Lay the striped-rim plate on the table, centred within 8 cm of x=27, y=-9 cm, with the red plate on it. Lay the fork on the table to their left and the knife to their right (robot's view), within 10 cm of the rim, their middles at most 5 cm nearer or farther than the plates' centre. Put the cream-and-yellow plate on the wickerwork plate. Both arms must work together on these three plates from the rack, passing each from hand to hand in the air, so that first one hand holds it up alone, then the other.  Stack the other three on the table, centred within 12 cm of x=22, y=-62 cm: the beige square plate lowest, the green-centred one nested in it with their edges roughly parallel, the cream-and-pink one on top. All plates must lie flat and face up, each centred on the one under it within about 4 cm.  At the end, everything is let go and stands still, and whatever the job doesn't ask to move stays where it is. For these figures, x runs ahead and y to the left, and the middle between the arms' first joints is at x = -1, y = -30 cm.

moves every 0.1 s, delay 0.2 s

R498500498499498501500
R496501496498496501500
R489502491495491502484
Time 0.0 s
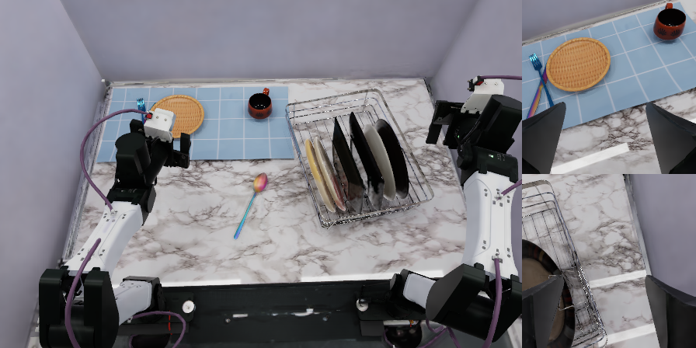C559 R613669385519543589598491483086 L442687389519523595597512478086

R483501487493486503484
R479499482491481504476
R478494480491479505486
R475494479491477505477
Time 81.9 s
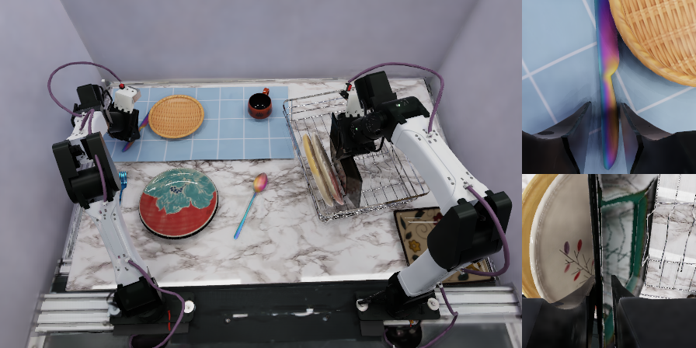C559 R549692379472587540595520523014 L397735427524575561592501462031

R501500500500500499490 L497511492496498500500
R501500500500500500490 L497511492496498500500
L497511492496498500500
L497511492496498500483
L497511492496498500490
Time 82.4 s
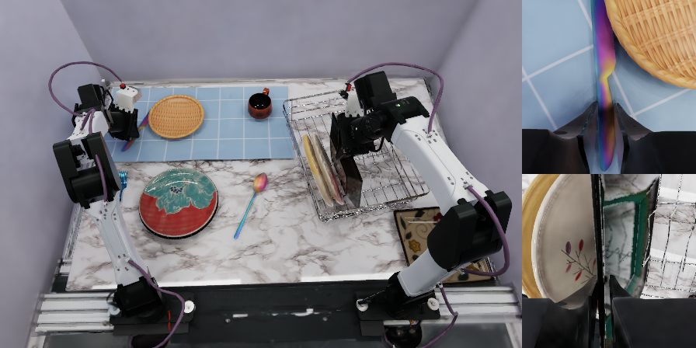C559 R549692379471587540595520523011 L397735428525575561592501461018

L497511492496498500490
L497511492496498500490
L497511492496498500490
R500496500500500501490 L497511492496498500490
R500492500500500503490 L498511492496498500490
R501482498500500507490 L497510492496496500490
R502471496501500511490 L497509492496494500490
R504457491504499515490 L497506492496489500490
R503445486508498518490 L497503492496485500490
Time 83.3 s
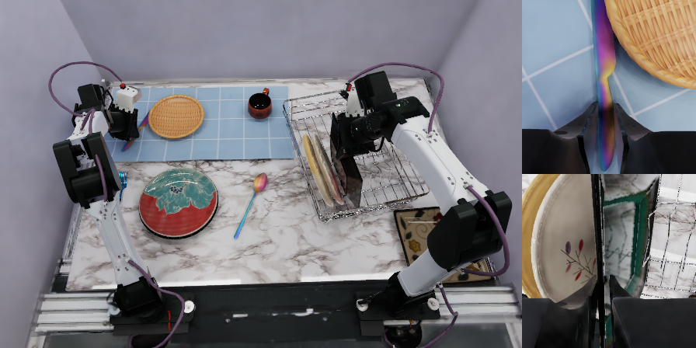C559 R549691379471587540595521523011 L397735428525575561592501461017

R497446486510497516491 L497503491496486500490
R494434484515495516491 L498494488495485500490
R494428482518494515491 L499484484495484500490
R503424484520495514491 L501471479495485500490
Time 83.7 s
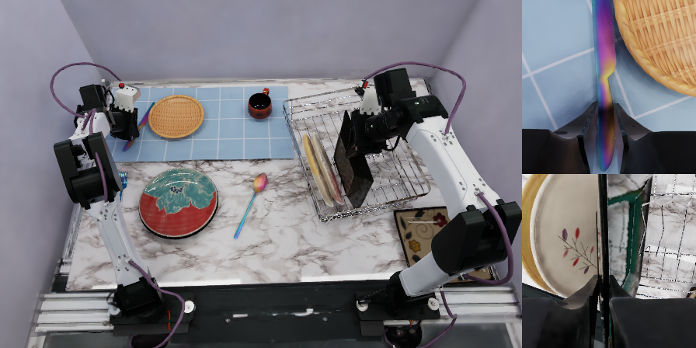C559 R553686376466585540594529520010 L397735428520575563595501468017

R510420486521495513491 L502458475496488500490
R511427493519495511491 L500455479498491500490
R510439499517496507491 L497454485501493500490
R507451503515496505491 L496456493504495501490
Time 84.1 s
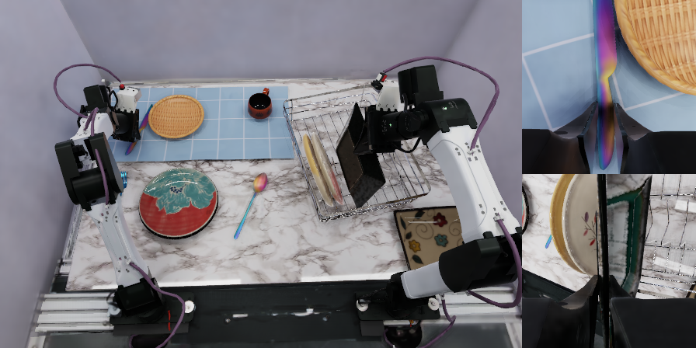C559 R556673371458578546591535523010 L399734424515579560597499477017

R501459502512495505491 L496458496505496501490
R497462502511494506491 L496459498505496501490
R495464504511494507491 L496459499506497501490
R495466507511495507491 L495458501507497501490
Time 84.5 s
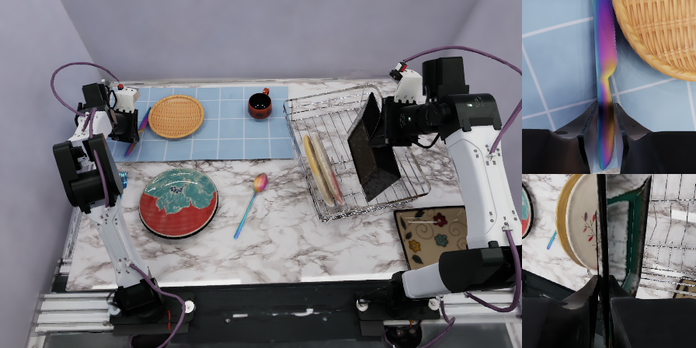C559 R561666371459576551591534524010 L399732421514581557598498479017

R496467507510495507491 L495457503508497502490
R496466508510495506491 L495457504509497502490
R494467507511495506491 L495457504509497502490
R492470506511495506491 L495457505509497502490
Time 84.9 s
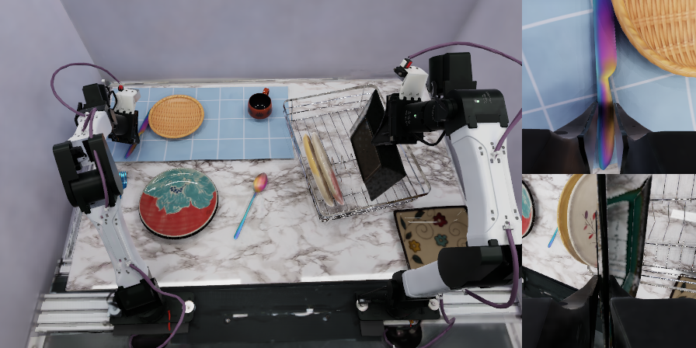C559 R562663371458576550591534524010 L399732420514582556598497480017

R491472505511495507491 L495460504508497502490
R491472505511495507491 L496469504507498501490
R491472506511495507491 L497482502504499501490
R491472506511495507491 L499494501
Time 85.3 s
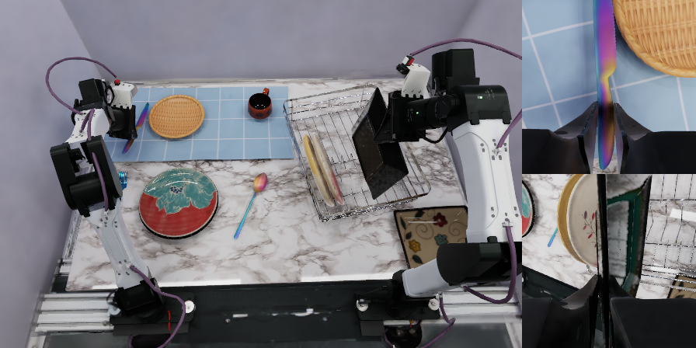C559 R563662371458576550591534525010 L399725421512579560598499481017

R491474506511496506491 L499502500
R492482505508496505491 L499504500
R494489504506497504491 L499504500
R496492502504498502491 L499503500
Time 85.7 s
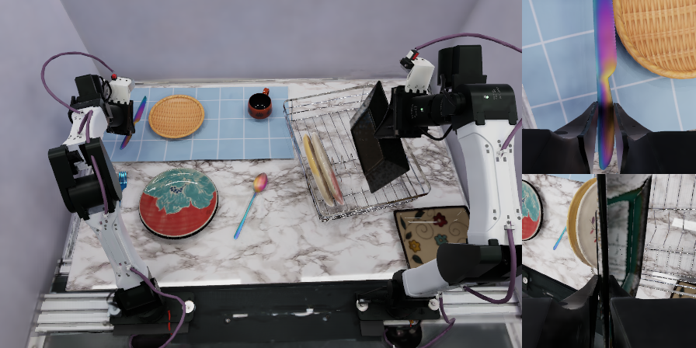C559 R562658372455572553589536528010 L399721421511577562598500482017

R499494502503499501491 L499503500
R500495501 L499503500
R501497500 L499503500
L499503500
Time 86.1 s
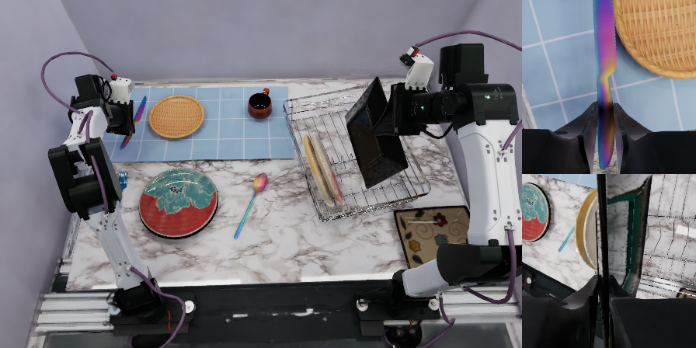C559 R561656373451569554587537532010 L399721421511577562598500482017

L499503500
L499503500
L499503500
L499503500
L500503500
L500503500
L500503500
L500503500
L500503500
L500502500
L500502500
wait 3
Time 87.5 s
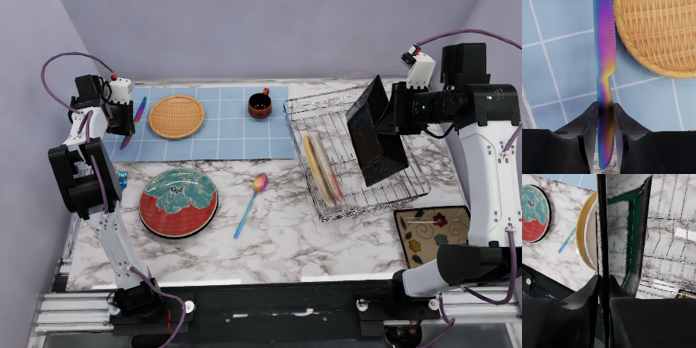C559 R561655373451568555587537532010 L399721421511578562598500482017

hold
R503502498500501498491 L507499497
R507503495500502497491 L513498493499499500490
R514505490500503494491 L525495485499498500490
R520509485499504491491 L535487480500497501490
R523513484498504490491 L540476483502497501490
R524519482495504488491 L542465486505497502490
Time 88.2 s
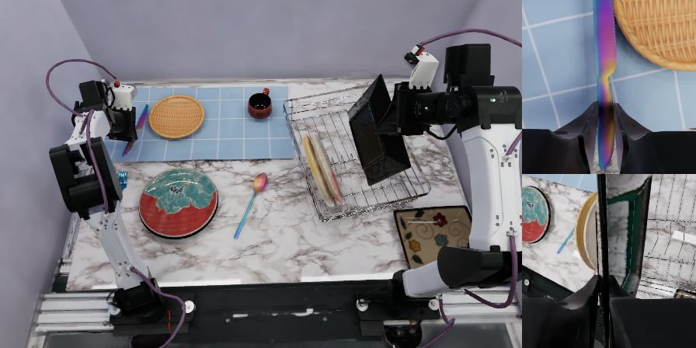C559 R562653372453567557588535533010 L401727417511581558599498483017

R524523483494504488491 L539466485505496501490
R526524483494504487491 L538472480504494501490
R521522487494503490491 L527477485503495501490
R521520487494504489491 L528478486504495501490
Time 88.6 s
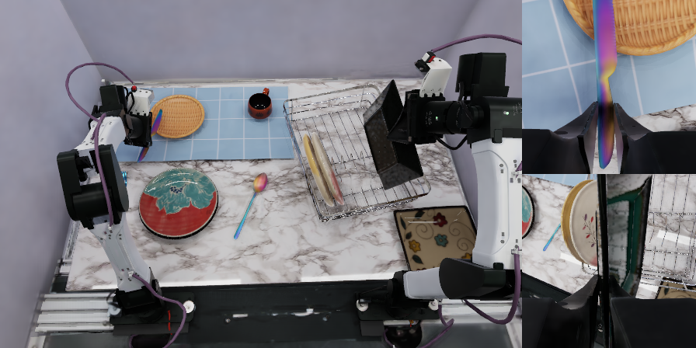C559 R568654367460569560591526530010 L414723410510582557599499484017

R521520488495503489491 L530479485504495501490
R524523486494504488491 L535480478503494501490
R521522488494504490491 L530479484504495500490
R523522487494504489491 L529478484505495500490
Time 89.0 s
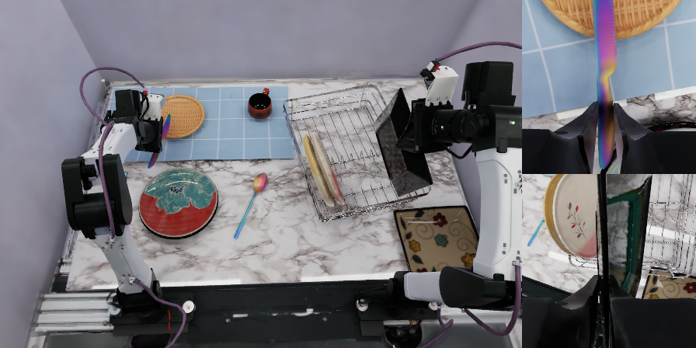C559 R573655363467572561594519528010 L423722404507583556599501486017

R524522487494504489491 L528480482505494500490
R527524485494504487491 L532482476504494500490
R529525484493505487491 L538482475504495500490
R528525483493504486491 L539481475505494500490
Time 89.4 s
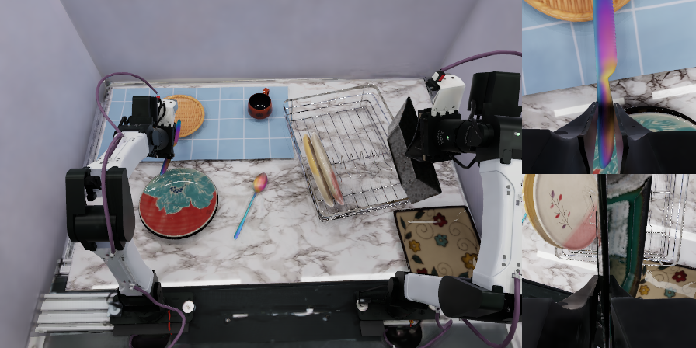C559 R578658359474574562596513525010 L432720397505583556599501489017

R528525484493504486491 L536483474504493500490
R523523488493503488491 L524486481504493500490
R523523489493503489491 L523487480504493499490
R525523489493504488491 L523490476503493499490
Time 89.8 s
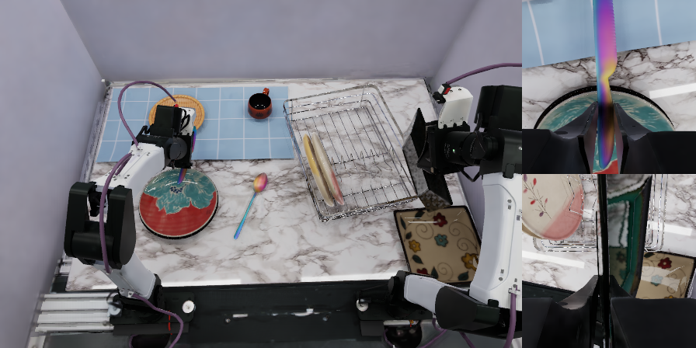C559 R584661354483576563597504522010 L446718389505582557599502489017

R527526487493504488491 L529491470503493500490
R524522490493504489491 L525489476504495499490
R524522490493503488491 L524490476504494499490
R525522491493503488491 L521493474503492500490
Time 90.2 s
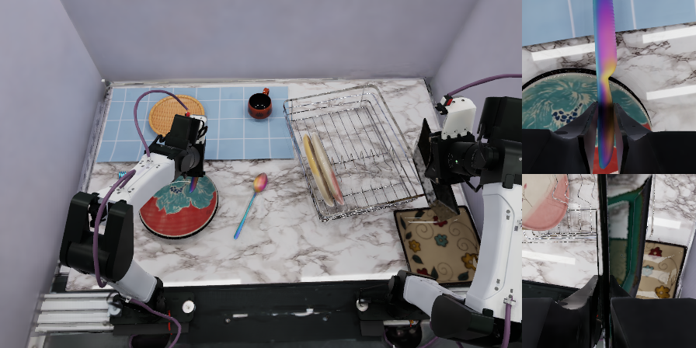C559 R588663351488578562598498520010 L453717384503582558600502491017

R527527489493504487491 L525495469503492500490
R525523492493504489491 L521495474503494500490
R525523492494504488491 L518498474503493500490
R526523493494503487491 L516501474504491500490
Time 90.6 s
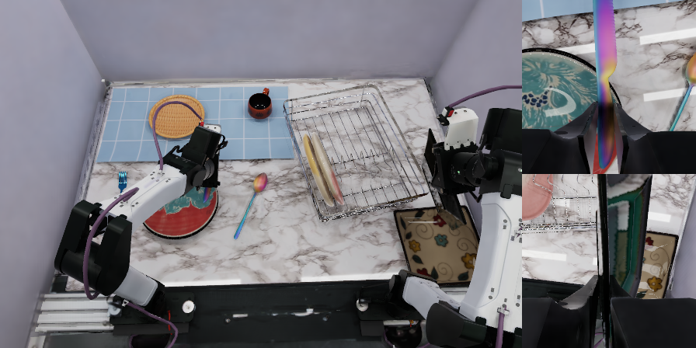C559 R593668346496580560598491518010 L464717375503580559600502492017

R528527490493504487491 L519504471504491500490
R531529487492505485491 L521513471504492500490
R533530486493505484491 L516519477505491500490
R530527490493504486491 L508517486505491500490
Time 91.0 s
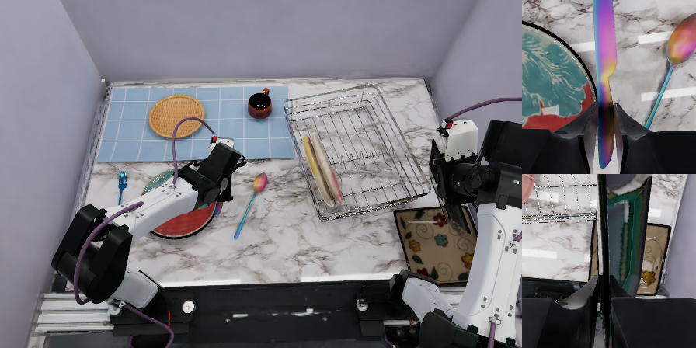C559 R596671343501580560598486517010 L471719368502580560600502494017

R531528489493504485491 L504525495505492499490
R532530489492504485491 L501531501505493499490
R533535487492504483491 L500530504505494499490
R534537485491505483491 L501524504505496499490
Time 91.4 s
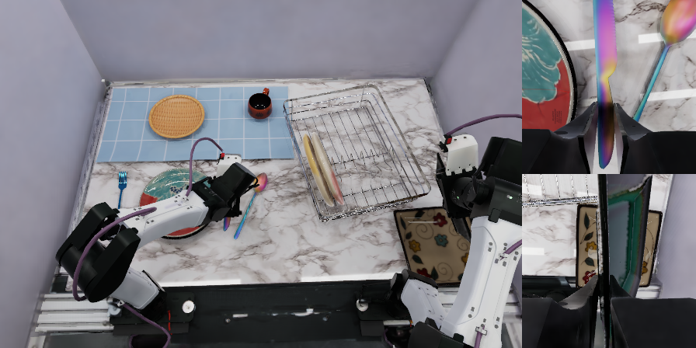C559 R601678338510581558596478514010 L476728360499580560600503498017

R533536486491505482491 L504509507506497498506
R533534488491505482491 L504503505505498498500
R530527491492504484491 L500495502503498500514
R527520493493505486491 L498488499502498501512
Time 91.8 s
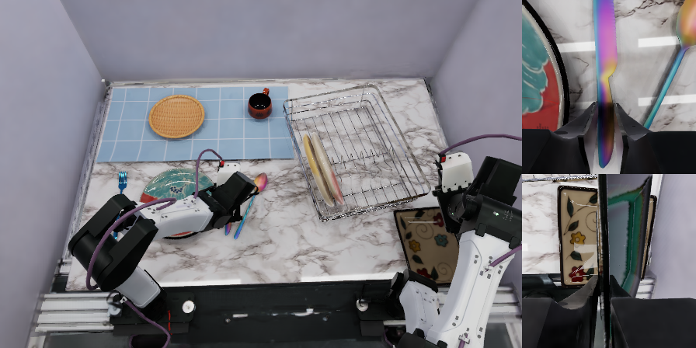C559 R606687334518581555595470513010 L476735361498579562600502500017

R524512496493504488491 L496473499501498500510
R521508498494504490491 L494459500501498499500
R519507498494504492491 L496452502502498497500
R517508497493504493491 L492449505502499493500
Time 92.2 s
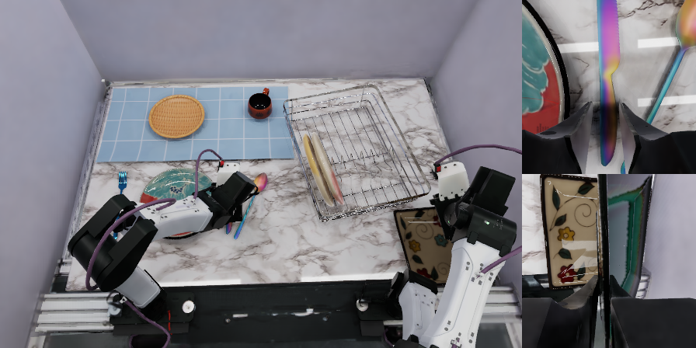C559 R609692332525580554592463512010 L475734361498578562600502501029

R516509496493504493491 L484454503499500491500
R516509496493504493491 L478459502497501490500
R514507496494503494491 L477458502498503488507
R511504496495503495491 L478458502498504486507
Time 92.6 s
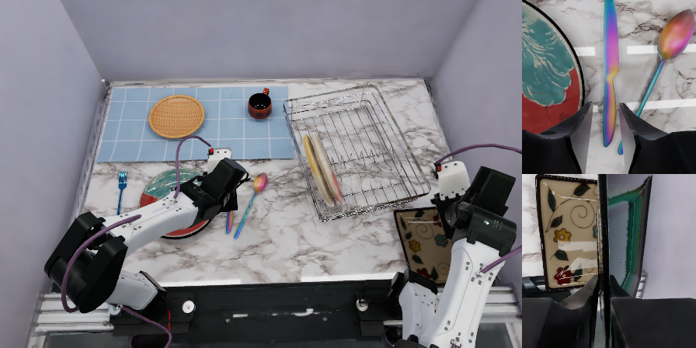C559 R610692333526580555592461512010 L474722363502576565600494503029

R508502498497502497491 L477458502499505484506
R505501498498502498491 L485467500499506488500
R502501498 L486467499500507487505
R500501498 L485467498500508486500
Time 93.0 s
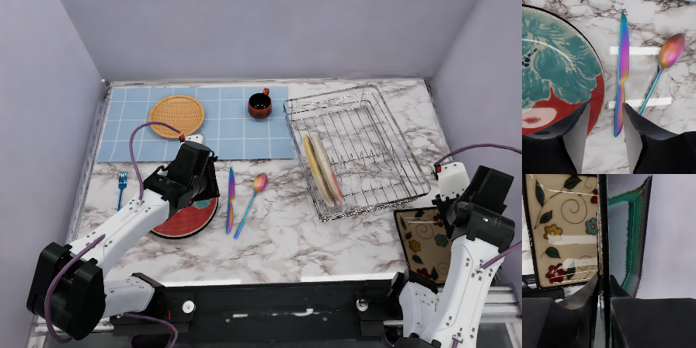C559 R613694332531580551590458512010 L463710366512576564597479507035

R499501499 L479463499501507484500
R498501499500500501491 L483465500502506487500
R497501499 L490467497503508487500
R497501499 L493471496502508488500
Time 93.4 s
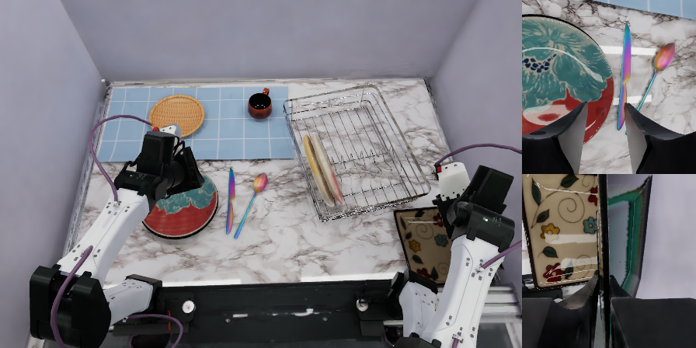C559 R613694332532580550590457512010 L455704367520575564594468508040

R496501500 L493472495502507489500
R496501500 L491472497503506490500
R496501500500500503491 L496474496503507491500
R496501500 L499478496503507493500
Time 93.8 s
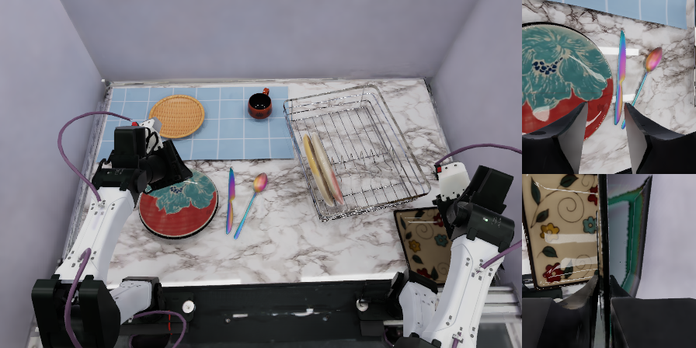C559 R613694332532580550590457511010 L448698368528571564590457508040

R496501500 L501480496503506494500
R495501501501499503491 L502482497503505495500
R496501500 L500482497502505495500
R496501500 L499482498502504495500
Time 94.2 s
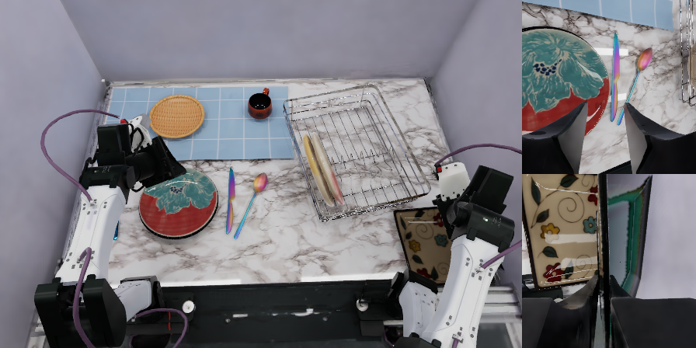C559 R613694332532580550590457511010 L445694368535568565586450506040

R496501500 L498482498502504495500
R497501499 L501486498502504496500
R498501499 L503489497501504497500
L505490498501504498500
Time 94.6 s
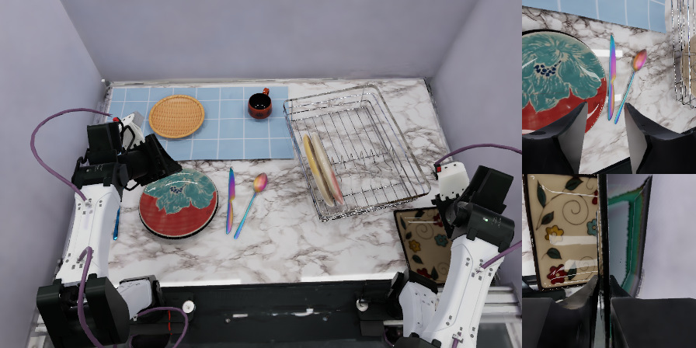C559 R612694332530581551590459512010 L443691368537566566585447505040

L505490498501504499500
L504491499502503499500
L504491499502503499500
L504492499502503499500
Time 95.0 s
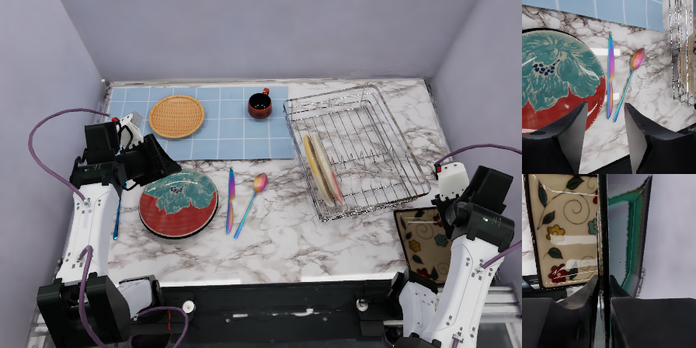C559 R612694332530581551591460511010 L443691367539565565584446504040

L503493499
L502496499
hold
hold
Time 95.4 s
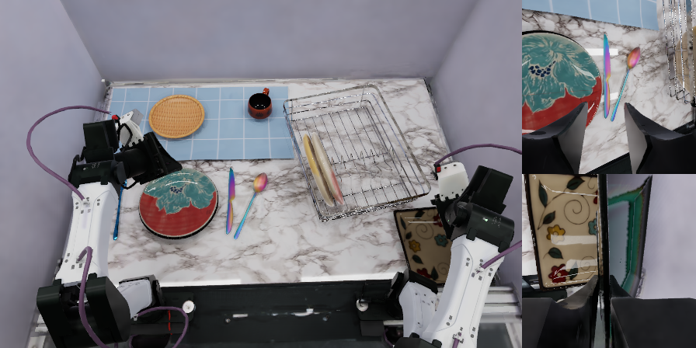C559 R612694332530581551591460511010 L444689368541564565583445501040

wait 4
R503502499500500501508
R505505498500500502500
R506514498500499503500
R508522499500499503500
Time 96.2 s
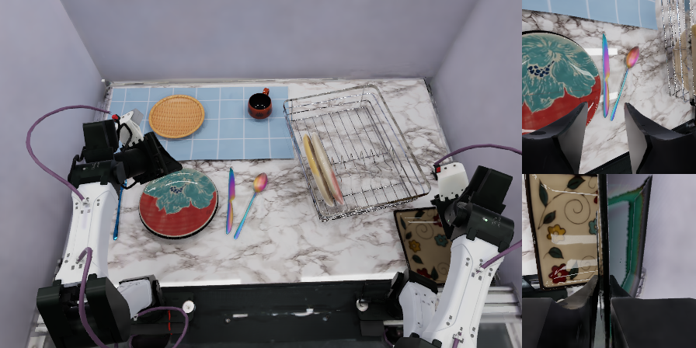C559 R612695332529581551591460511010 L444688367541564565583445501040

R498530498499497504500
R488533498498496504500
R488521501500496502500
R483523499499498502500
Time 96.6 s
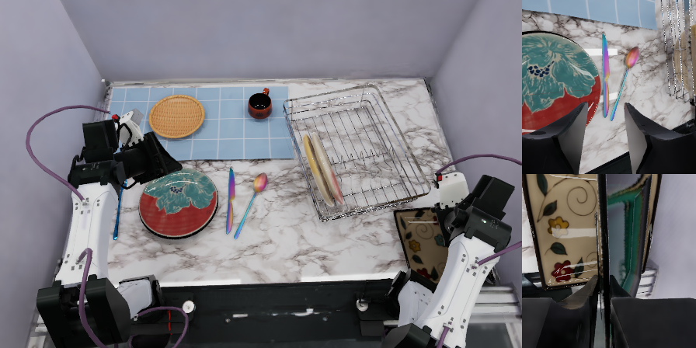C559 R613703329526585546593466511010 L444688367541564565583445501040

R480528494496502502500
R480534492494504502500
R483534490494505501500
R489532490495508501500
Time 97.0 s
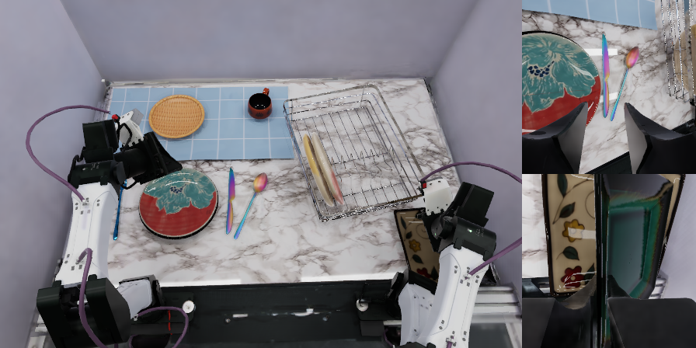C559 R608708329524584548592465516008 L444688367541564565583445501040

R489534489494507503500
R489536489493507503500
R489537488491508504500
R488538488490509505508
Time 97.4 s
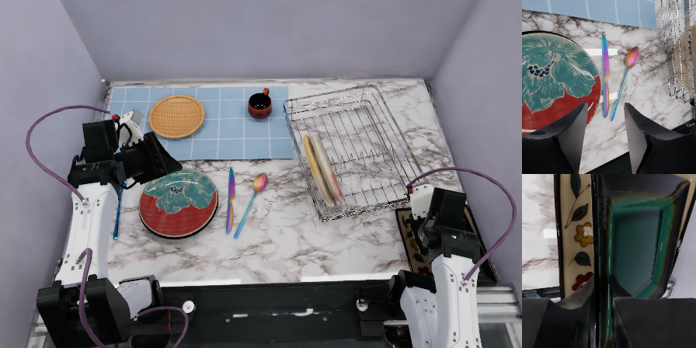C559 R605716330529583547591460515012 L444688367541564565583445501040

R488539488490510507500
R488536487490509508525
R489531485490508508523
R488521485491506506518
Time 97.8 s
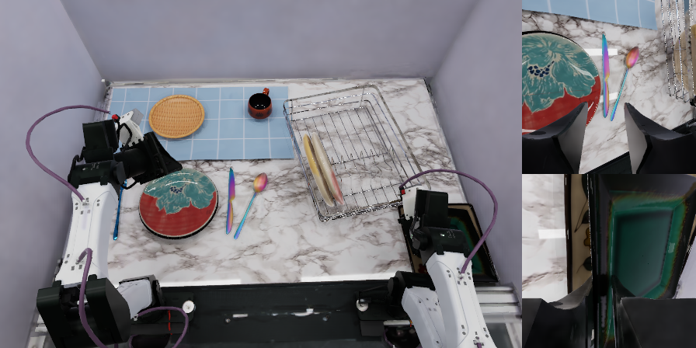C559 R604721332533582546590457512015 L444688367541564565583445501040

R489511489495505504500
R485501488495504505500
R482495483492505508500
R482480486491503513500
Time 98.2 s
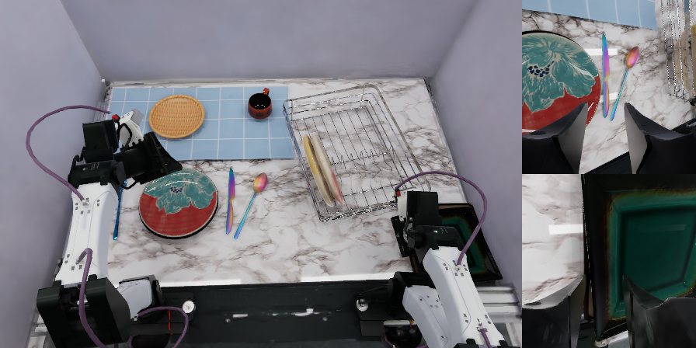C559 R601727332530585543592463510038 L444688367541564565583445501040

R483468490491501518500
R492472499489496522495
R498483503487490523495
R496499498485487519495
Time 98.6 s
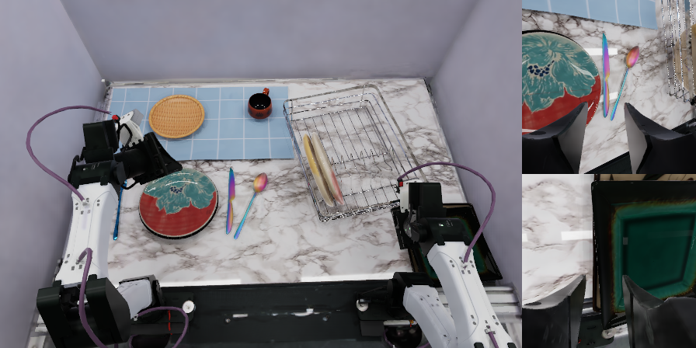C559 R598717335523586546595471507037 L444688367541564565583445501040

R494508499488483518495
R493509500491482516495
R498506502494485516495
R499504505495487514495
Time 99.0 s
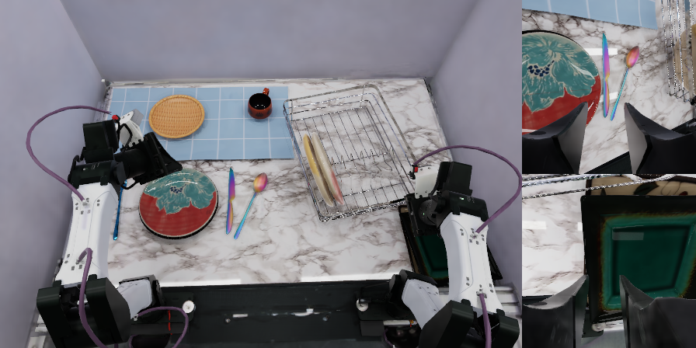C559 R602715339510592539598483514030 L444688367541564565583445501040

R496504505496488513495
R492504501496490511495
R491502499497493510495
R492500498498494509495
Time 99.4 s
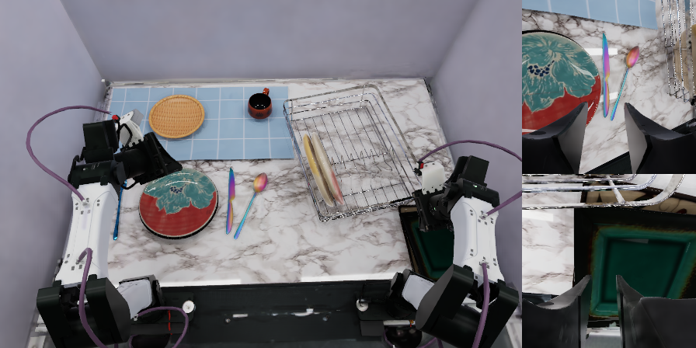C559 R605717342500593536597491523024 L444688367541564565583445501040

R493502498498495510495
R494503498497496510495
R494503498497496510495
R492502498497496510495
